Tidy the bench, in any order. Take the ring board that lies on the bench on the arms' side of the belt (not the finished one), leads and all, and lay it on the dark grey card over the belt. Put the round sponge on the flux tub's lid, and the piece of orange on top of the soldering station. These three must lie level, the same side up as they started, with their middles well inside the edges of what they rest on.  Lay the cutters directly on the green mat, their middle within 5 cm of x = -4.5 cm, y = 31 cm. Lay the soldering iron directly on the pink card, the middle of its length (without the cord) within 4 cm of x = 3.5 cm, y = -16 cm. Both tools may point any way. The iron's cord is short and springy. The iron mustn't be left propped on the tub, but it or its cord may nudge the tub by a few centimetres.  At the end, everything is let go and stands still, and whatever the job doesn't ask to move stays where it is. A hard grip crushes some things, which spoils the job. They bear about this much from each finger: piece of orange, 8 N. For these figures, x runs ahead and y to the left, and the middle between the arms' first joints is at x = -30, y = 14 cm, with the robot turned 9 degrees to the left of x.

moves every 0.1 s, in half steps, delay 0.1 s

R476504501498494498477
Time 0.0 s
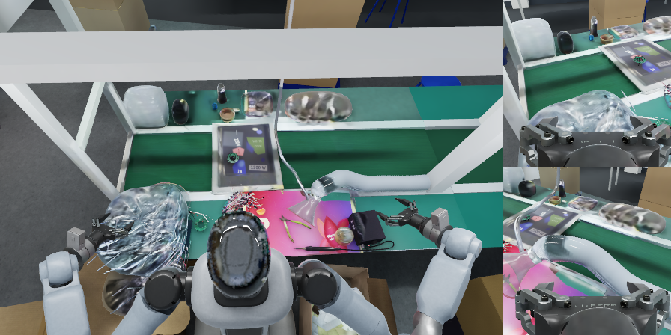C560 R634772366459560569585499552103e618747240 L379777356527559576594500466103e391744215

R454508502498486496477
R414516502496476492483e510462495
R386522504493468490495e516450499
R366526503491462490500
R362524505491462490500
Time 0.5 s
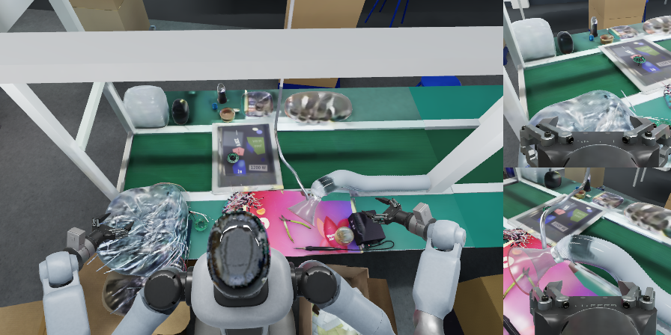C560 R613776367449565557572496569081e620741241 L379777356527559576594500466103e391744215

R362526503493462488500
R360526501493460488500e530460538
R362528499493460490500e533456548
R362528499495460490500
R362530497495462490500
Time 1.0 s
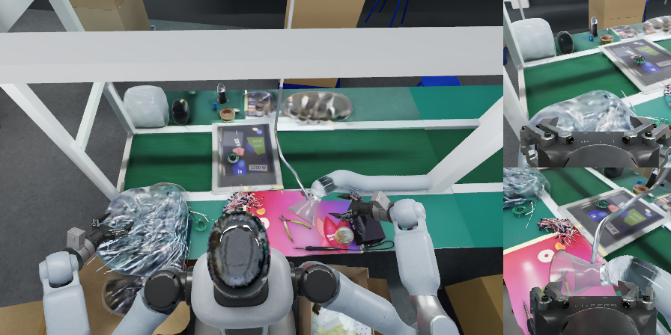C560 R579782368440572535545495589081e627733253 L379777356527559576594500466103e391744215

R362532495495462490500
R366536495497462490500
R368538495497464490500
R366542495497464490500
R368544497498464492500
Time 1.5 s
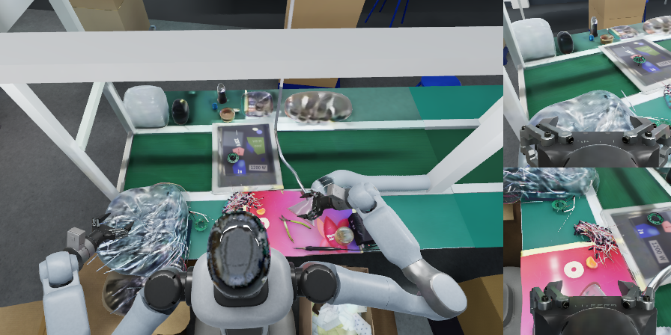C560 R545791369439578514514493599081e633724281 L379777356527559576594500466103e391744215

R372548497498466492500
R376550498498466492500
R376552498499468490500
R378554502501470490500
R378554498502470492500
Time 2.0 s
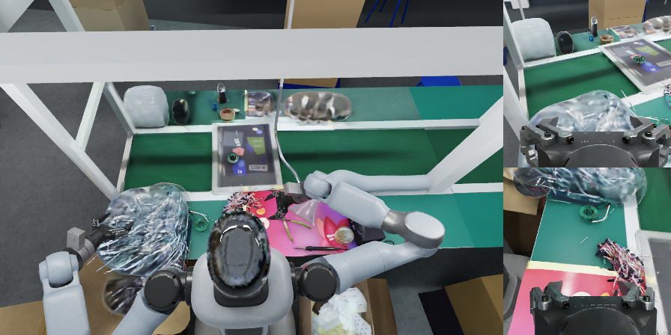C560 R512803370444583497484493598081e625715322 L379777356527559576594500466103e391744215

R378554502502472492500
R378554502504472492500
R378552504506474494500
R378552504506476494500
R378552502506476492500
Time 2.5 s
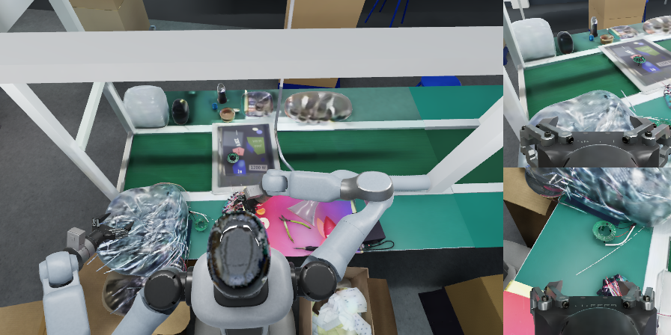C560 R481816369452587487460491591081e597717355 L379777356527559576594500466103e391744215

R378552504508478492500e356514580
R380550504508478494500e355512564
R402544503508482494500
R420540504508486494500
R446528503504492496500
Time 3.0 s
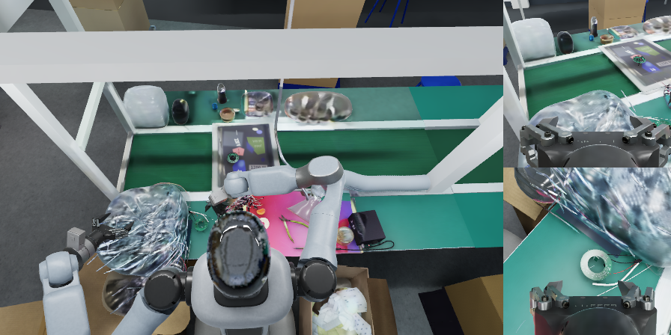C560 R453827369460590485443488582081e568720370 L379777356527559576594500466103e391744215

R464520502502494498500
R484510505
R494506500
hold
hold
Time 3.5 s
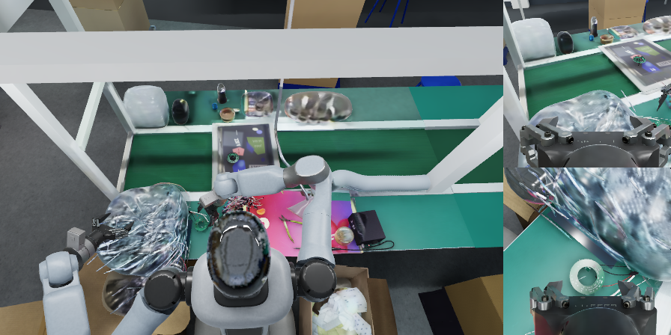C560 R448830369461591484441488580081e559723372 L379777356527559576594500466103e391744215

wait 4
R496518496
R491536490
R485546489
R483546491
R486536497
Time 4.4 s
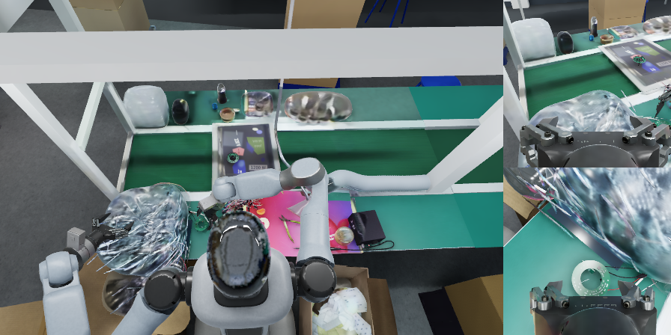C560 R446838367461591484441488580081e556727372 L379777356527559576594500466103e391744215

R490528497
R492512502500502500493
R496504500500500500493
R500498504502500500486
R500498502500500500486
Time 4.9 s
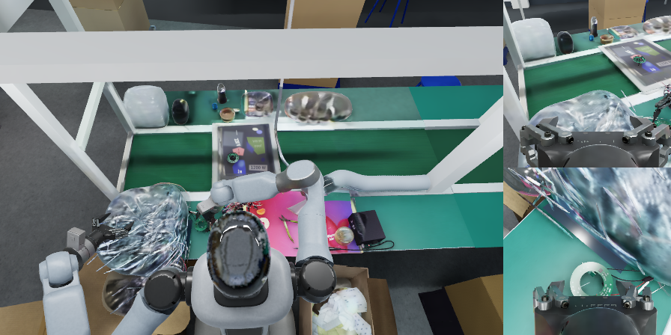C560 R444841367461591484441489580072e553730372 L379777356527559576594500466103e391744215

R500498502500500500486
R500498502500500500486
R500498500500500500486
R500500500500500500486
R500500500500500500493
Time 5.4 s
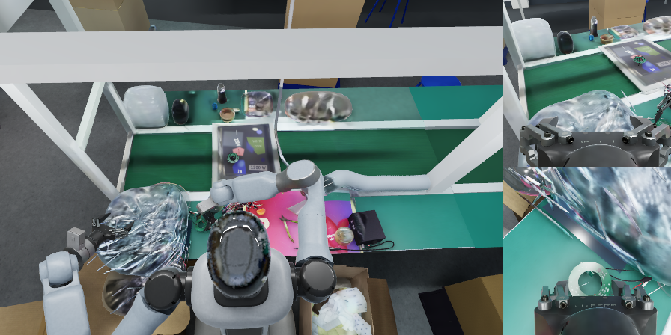C560 R444841367461591484441488580060e554730372 L379777356527559576594500466103e391744215

R500500500500500500493
R500500500500500500493
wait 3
R521496485
R542494470
R561482471
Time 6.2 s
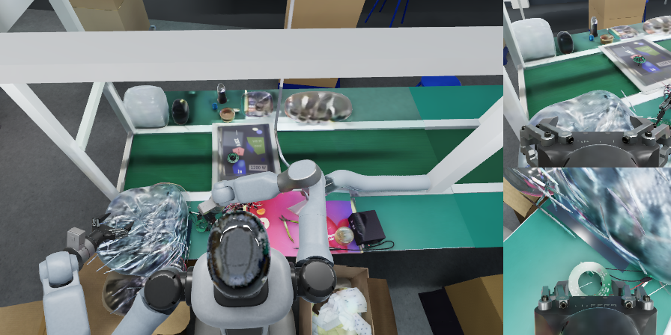C560 R448841365461591485441488580060e558728372 L379777356527559576594500466103e391744215

R565466477
R561450515502510500490
R554442541504520502490
R546440580504532502490
R547442600502538502490e557458479
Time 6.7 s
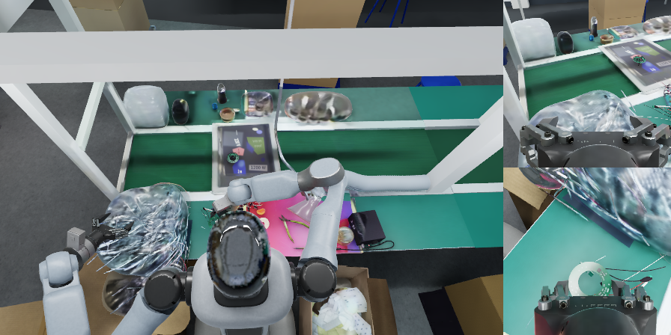C560 R464830370460591490452488587060e574721369 L379777356527559576594500466103e391744215

R550456618502542502490e545462482
R559472627504544498490
R563488625502546498490
R557488623502544500490
R561492625502546502490e516484491
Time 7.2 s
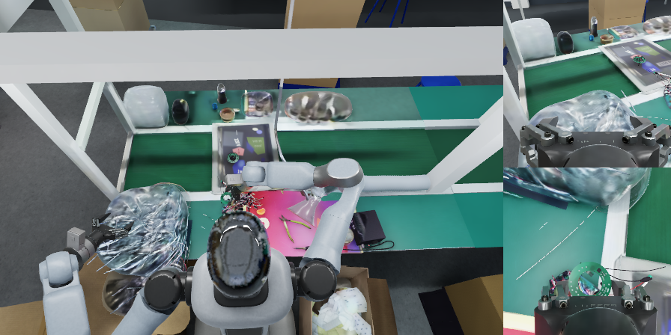C560 R478823400460591507489487599060e584716365 L379777356527559576594500466103e391744215

R561496625502546502490e506480496
R569502627504546498490
R571508624504546500490
R566518619500548502490
R568528621498550502490e477508511
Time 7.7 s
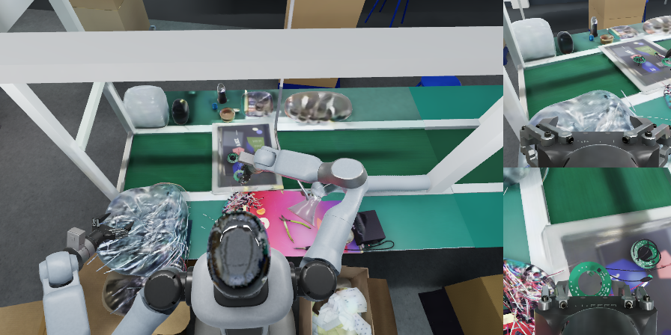C560 R493824429465591524530487595060e585717364 L379777356527559576594500466103e391744215

R558532609498546500490e465502518
R557532599500540498490
R539540566500528500490
R526550537500518500490e471514512
R507544514500508500490e469498512
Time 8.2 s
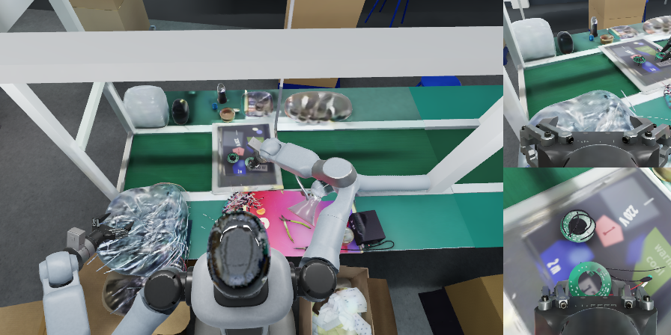C560 R504834448472591532557489581060e580721367 L379777356527559576594500466103e391744215

R506534508
R506516506500502500517
R502508502500502500517
R500502500500500500514
R500502500500500500505
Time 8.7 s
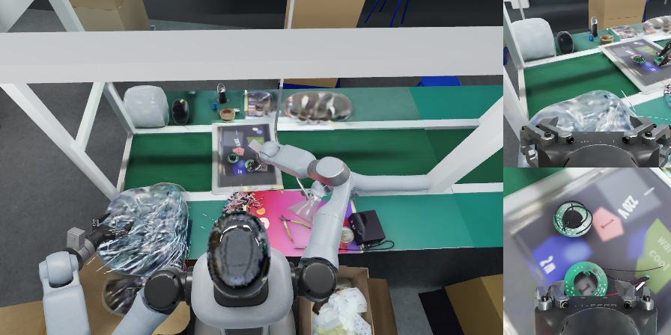C560 R504837449473591532558488581075e576721368 L379777356527559576594500466103e391744215

hold
hold
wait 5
R502488496
R503476490
R505472488
